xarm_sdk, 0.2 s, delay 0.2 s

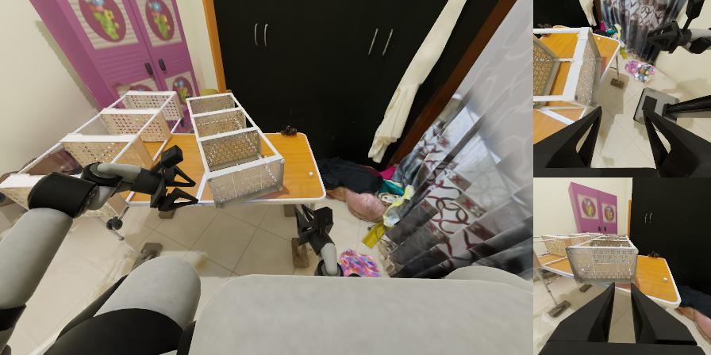R 397 -36 194, 92 39 1, 39 -92 0, 24. L 385 272 282, 30 -68 -67, -92 -40 0, 64. Base. Camera 66 60 657, 71 2 -70, 2 -100 0
right.set_servo_cartesian([396.5, -35.8, 194.4, -9.2, -89.5, -147.9])
right.set_gripper_position(226)
left.set_servo_cartesian([385.1, 272.3, 282.5, 180.0, -48.2, -66.6])
left.set_gripper_position(604)
base.move(0.0, 0.0, 0.0)

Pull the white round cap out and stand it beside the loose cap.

right.set_servo_cartesian([396.6, -36.1, 194.6, -13.8, -89.5, -143.4])
right.set_gripper_position(235)
left.set_servo_cartesian([385.0, 272.2, 282.5, 180.0, -48.2, -66.6])
left.set_gripper_position(617)
base.move(19.2, -1.5, 0.0)
